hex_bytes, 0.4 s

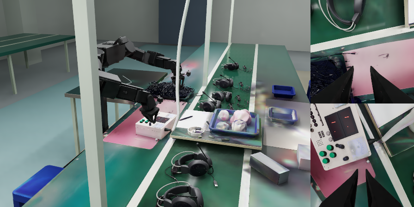R -14 687 1591, 23 94 25, 70 2 -71, 18. L 182 654 2148, 23 96 -13, -50 0 -87, 40. Camera 812, 0 34 94, 100 0 0

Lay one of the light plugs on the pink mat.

6F68AC88C7E392C807B7D8008008008008008009AC
